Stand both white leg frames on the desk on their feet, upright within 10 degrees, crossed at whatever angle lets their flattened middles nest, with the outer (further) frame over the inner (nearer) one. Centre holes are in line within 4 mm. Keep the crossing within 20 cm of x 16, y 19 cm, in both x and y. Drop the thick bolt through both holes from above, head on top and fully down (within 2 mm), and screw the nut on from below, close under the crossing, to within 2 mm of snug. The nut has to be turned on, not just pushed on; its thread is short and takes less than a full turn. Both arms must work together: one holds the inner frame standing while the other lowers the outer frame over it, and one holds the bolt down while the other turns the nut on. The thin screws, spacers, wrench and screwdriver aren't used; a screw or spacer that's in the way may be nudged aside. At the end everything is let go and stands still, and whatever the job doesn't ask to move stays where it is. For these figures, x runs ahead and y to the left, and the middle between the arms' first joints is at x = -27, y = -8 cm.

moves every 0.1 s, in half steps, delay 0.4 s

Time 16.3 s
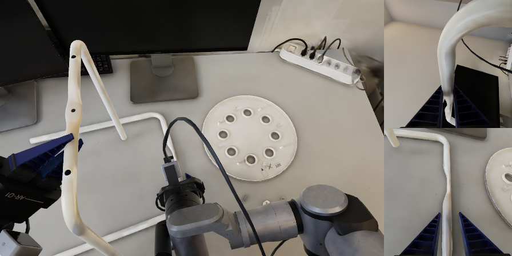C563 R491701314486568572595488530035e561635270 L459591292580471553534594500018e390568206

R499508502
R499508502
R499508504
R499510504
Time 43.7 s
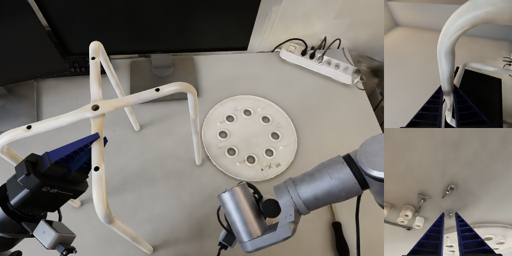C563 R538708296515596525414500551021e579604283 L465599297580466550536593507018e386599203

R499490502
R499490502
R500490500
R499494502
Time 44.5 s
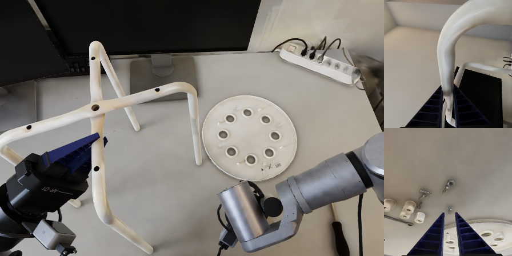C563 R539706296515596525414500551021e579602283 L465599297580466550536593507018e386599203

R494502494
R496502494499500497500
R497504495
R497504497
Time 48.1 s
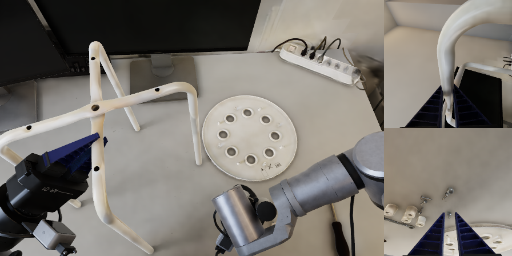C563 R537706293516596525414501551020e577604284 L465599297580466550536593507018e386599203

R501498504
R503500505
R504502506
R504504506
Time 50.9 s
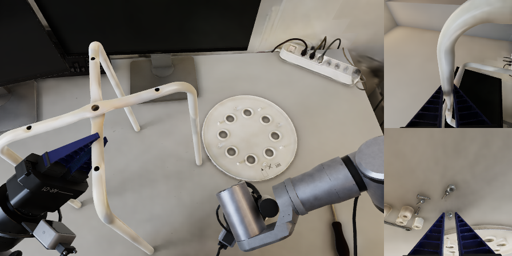C563 R539710296516596525414501551009e579606283 L465599297580466550536593507018e386599203

R501502498500500500493
hold
R498472499499502502493
R494444498497502503493
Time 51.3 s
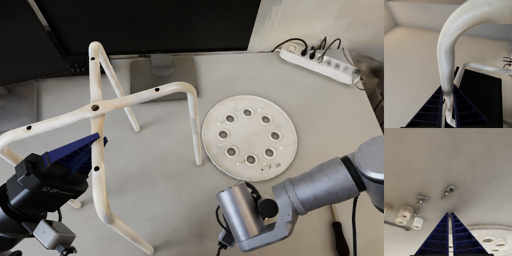C563 R539710296516595525414501551008e579606283 L465599297580466550536593507018e386599203

R479410506494504511493
R473394504493508517493
R461392509489512522493e527406496
R454398506483512526493e526410490
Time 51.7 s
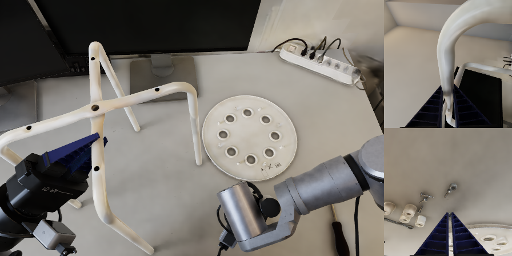C563 R539705296515596523414501552008e581601283 L465599297580466550536593507018e386599203

R457402516487514527493
R460410514484516529493
R460412512483516528493
R463410517484518529493
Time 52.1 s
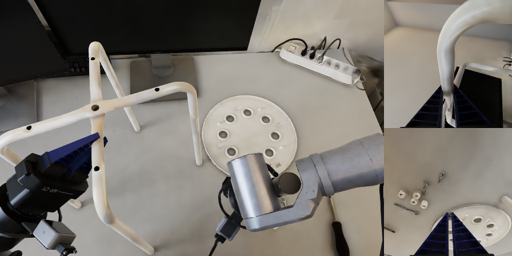C563 R532684295502599512419495559008e587587282 L465599297580466550536593507018e386599203

R460412514484516529493
R458414512483516528493
R455416511483516528493
R453420510483518528493
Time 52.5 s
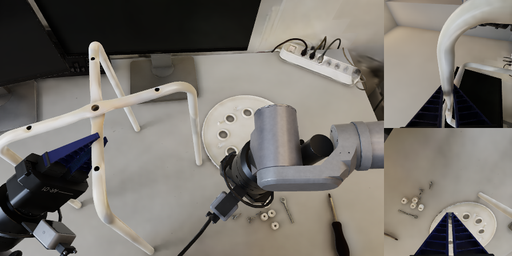C563 R525668296485599500427489568008e594579279 L465599297580466550536593507018e386599203

R449424507481516527493
R450426505481516527493
R450424505481516527493
R452422505480516529493
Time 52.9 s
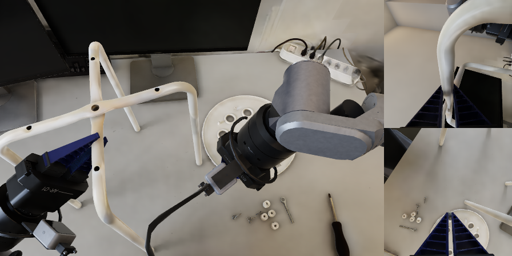C563 R514648298462592489441485579008e598576276 L465599297580466550536593507018e386599203

R458422507482516530493
R462422507481516527493
R460418506481516527493
R456416507481516527493
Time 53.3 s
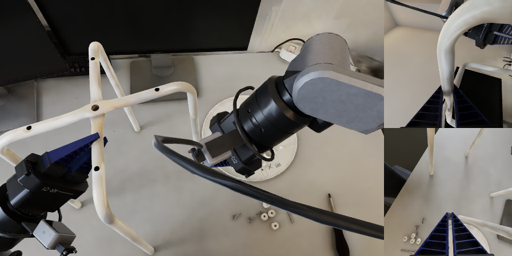C563 R504632298442579482453486587008e599576275 L465599297580466550536593507018e386599203

R441418508481516525493
R428420508484514524493
R414426506487510521493
R407434508488508517493
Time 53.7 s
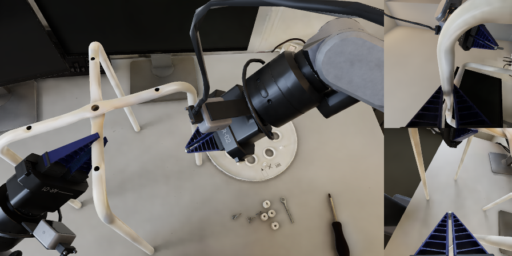C563 R495615299425563480467490594008e599576276 L465599297580466550536593507018e386599203

R434458504492504510493
R464476501498502506493
R475486500
R475488500497500503493
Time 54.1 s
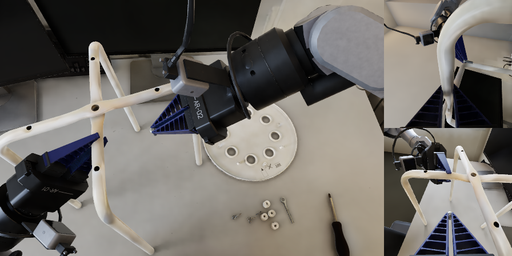C563 R478600302414548481477497597008e593576278 L465599297580466550536593507018e386599203

R477488501
R479488500
R480488498499500502493
R484492499
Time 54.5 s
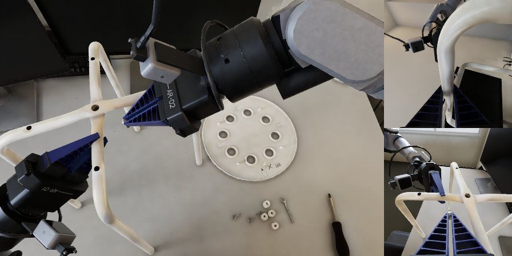C563 R472596302412545481478497598008e587575281 L465599297580466550536593507018e386599203

R485494499497502501493
R485492499
R488496498
R474484502499500504493
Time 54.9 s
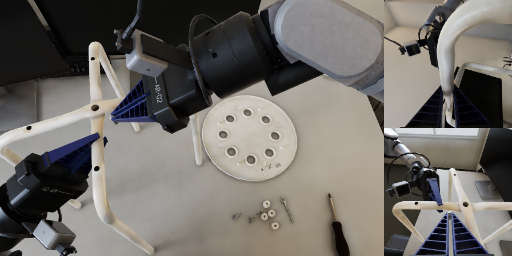C563 R468594302412543482479498598008e584575282 L465599297580466550536593507018e386599203

R458474505496502505493
R472480502
R490492497
hold
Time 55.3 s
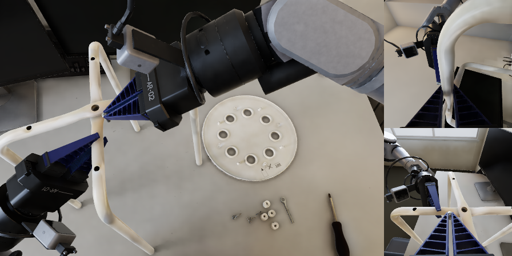C563 R464592303411541482480499598008e582574282 L465599297580466550536593507018e386599203

hold
hold
R499502504
R497504510
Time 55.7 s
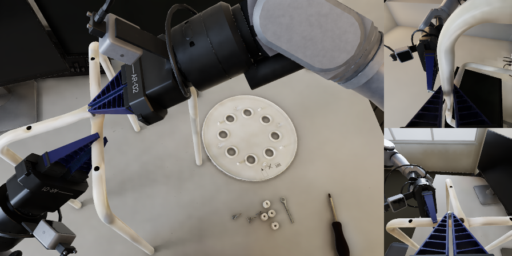C563 R461590304410540483481500598008e578574283 L465599297580466550536593507018e386599203

R498502508
R498504508
R497504510
R498506508
R498504508
R498506508
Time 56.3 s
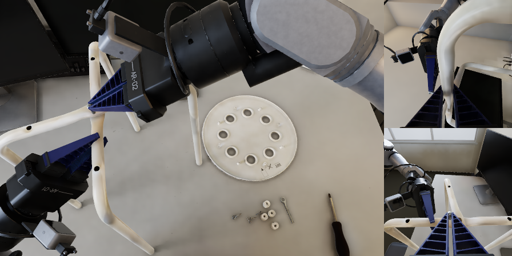C563 R460590305410540482481499598008e577574283 L465599297580466550536593507018e386599203

R498504508
R498504506
R498504506
R498506506
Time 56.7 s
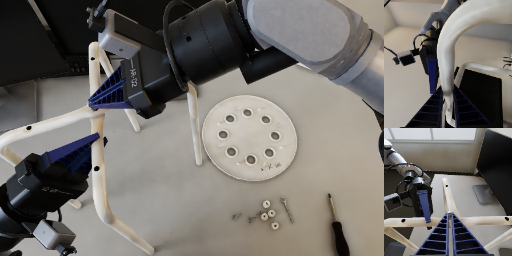C563 R460591307410540482481499598008e576575284 L465599297580466550536593507018e386599203

R498506506
R499506504
R499506504
R497506501
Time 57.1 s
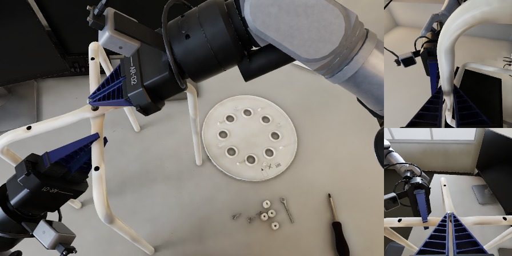C563 R460592308410540482481499598008e575575284 L465599297580466550536593507018e386599203

R498508499
R500510500
R500512500
R500510500
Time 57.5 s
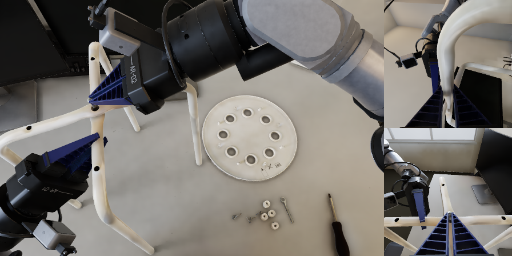C563 R459593309410540482481500598008e574576284 L465599297580466550536593507018e386599203

R501506498
R501504498
hold
hold
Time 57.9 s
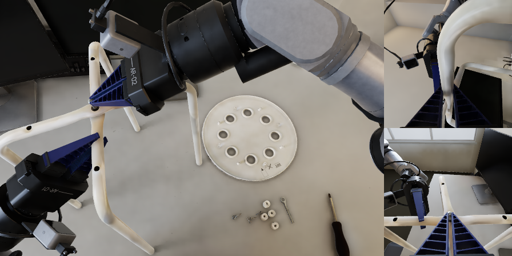C563 R459594309410540482481500598008e574577284 L465599297580466550536593507018e386599203

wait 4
R499502502497500501493
R501504504
R499504502
R498504499
R498504499
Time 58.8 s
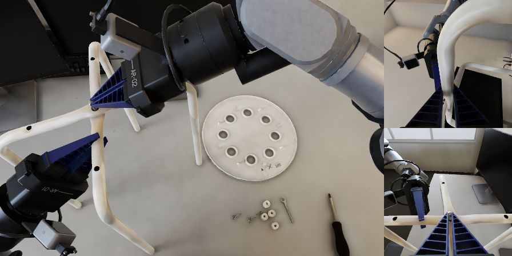C563 R459595309410540482481500598008e574577284 L465599297580466550536593507018e386599203

R499506497
R499508497
R500508500
R500504500
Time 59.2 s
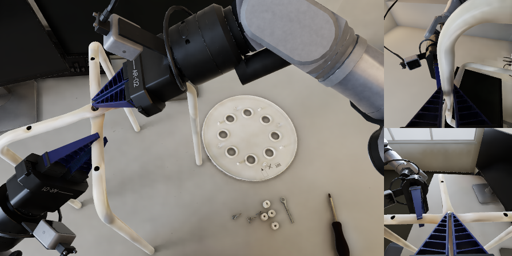C563 R459596310410539482481501598008e574578284 L465599297580466550536593507018e386599203

hold
hold
hold
hold
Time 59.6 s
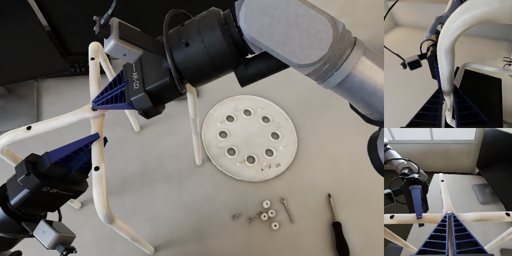C563 R459597309410539482480501598008e575579285 L465599296580466550536593507018e386599203

R500500500499500502514
R500500500499500502514
R500500500500500500510
hold
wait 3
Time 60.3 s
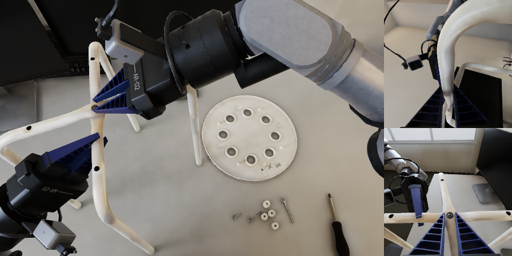C563 R459597309410539482481501598020e575579285 L465599296580466550536593507018e386599203

hold
hold
R500496500 L500502500
R500494500 L501502498
R500492500 L501504496
R500490500 L501504496e505524485
R500494500 L501504498e504524487
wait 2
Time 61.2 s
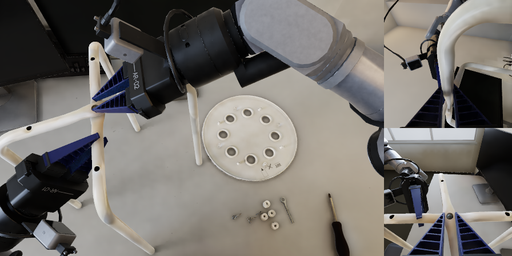C563 R459596310410539482481501598020e575579285 L465600296579465550536593507018e387600202

hold
R505498497503498503500e511502499
R523496493510496509500e535506495
R547498484518492514500e567512488
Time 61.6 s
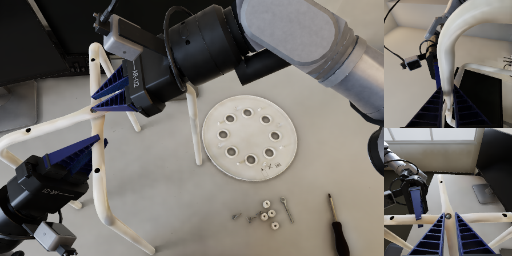C563 R459596310410539482481501598020e576578284 L466600296580465550536593507018e387602201

R564504472525490519500e587516478
R569508461527490519500e596514468
R570516451527490515500e595512459
R563520449524492512500e583508458
R548518455518496510500e565504460
